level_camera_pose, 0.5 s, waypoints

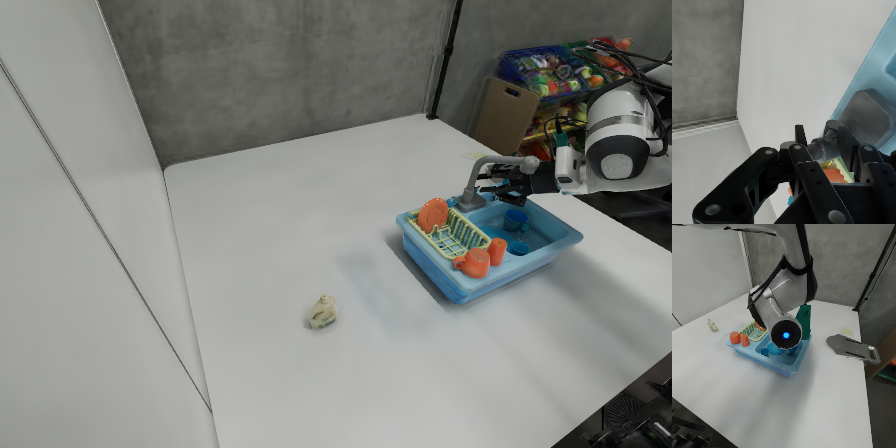R 388 472 707, -71 47 52, 37 88 -29, 34. Camera 640, 1 66 75, 100 -2 0
R597618427429547552537588471034

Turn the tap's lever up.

R608617418430548553537588470070
